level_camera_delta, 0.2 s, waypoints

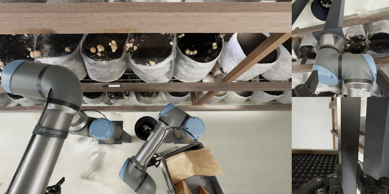R 150 1376 -81, 94 -7 34, -34 0 94, 24. L -392 661 -111, 21 81 54, -96 7 26, 87. Camera 1931, 0 94 35, 100 0 0

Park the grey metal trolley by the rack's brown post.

R498500499500499500476 L500500500500500500501
